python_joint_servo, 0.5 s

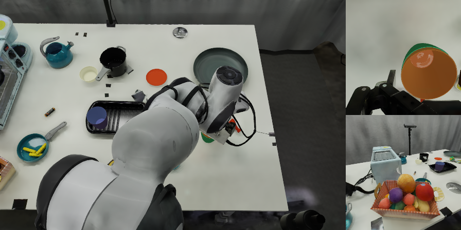R joints -37 40 -12 -96 12 136 -2, 455 -506 97, 0 -1 -100, 79 61 0, 87. Camera 135 -248 974, 43 -14 -89, -31 -95 0
arm.servo_j([-0.651, 0.699, -0.212, -1.676, 0.201, 2.381, -0.027])
arm.gripper.move(0.087)

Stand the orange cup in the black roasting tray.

arm.servo_j([-0.655, 0.729, -0.208, -1.650, 0.207, 2.392, -0.029])
arm.gripper.move(0.048)
